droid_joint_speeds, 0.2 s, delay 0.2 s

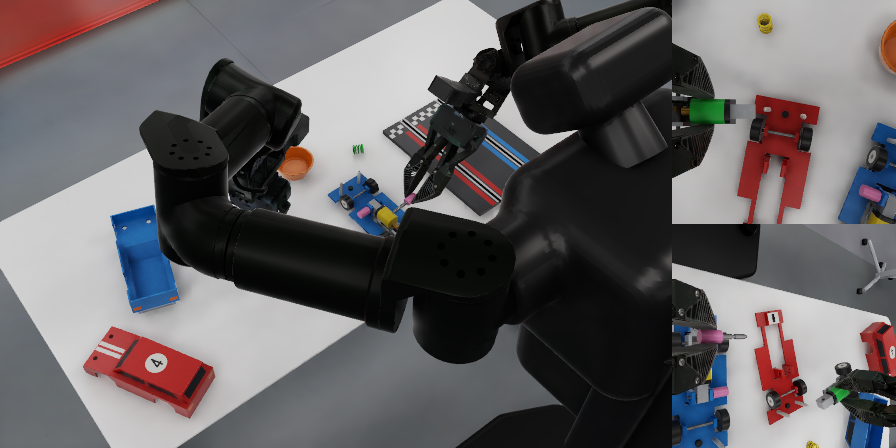R joints -75 -58 101 -106 -42 13 38, 383 -69 106, -5 70 -71, 100 8 0, 12. L joints -95 36 -108 -94 72 68 -13, 464 183 86, 6 -4 -100, -90 -44 -4, 24. Camera -280 566 1170, 51 -36 -78, -59 -81 -1

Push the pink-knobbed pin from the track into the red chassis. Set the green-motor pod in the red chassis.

[0.01, 0.31, -0.05, 0.28, -0.01, -0.02, 0.06, 1.00, 0.20, -0.01, 0.31, 0.09, 0.59, 0.17, 0.73, 0.87]
